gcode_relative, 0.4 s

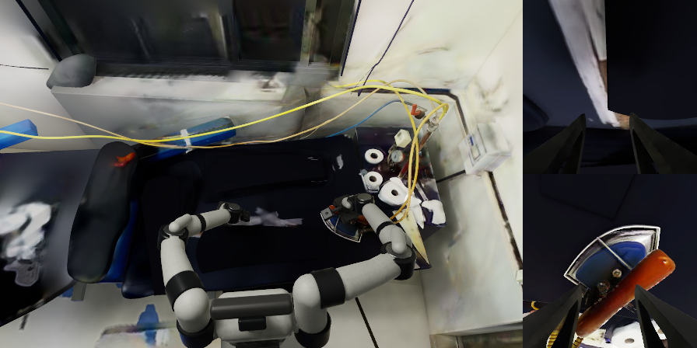R 400 -380 145, -1 1 -100, 96 27 0, 54. L 454 145 65, 4 33 -94, -99 11 -1, 44. Camera -97 -33 1386, 51 -1 -86, -7 -100 -2

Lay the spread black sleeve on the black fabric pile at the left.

T1 G91 G1 X-29.5 Y29.4 Z-0.3 A0.3 B0.1 C35.5 S50.0
T2 G91 G1 X0.0 Y0.0 Z0.0 A0.0 B0.0 C0.0 S44.2
